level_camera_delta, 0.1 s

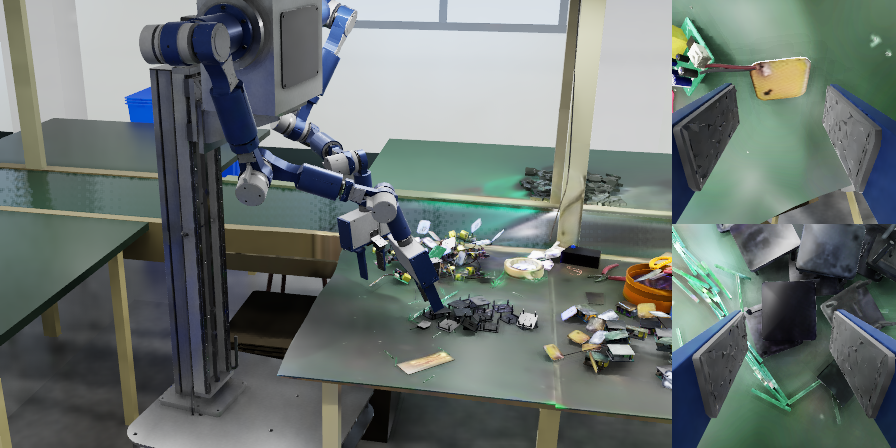R 228 817 1709, 40 91 12, 27 0 -96, 51. L 95 818 1894, 12 99 8, -78 14 -62, 52. Base. Camera 865, 0 34 94, 100 0 0

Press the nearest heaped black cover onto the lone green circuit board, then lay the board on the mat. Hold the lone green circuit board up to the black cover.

R505511500500500500499 L501514499500500501498 B500500500
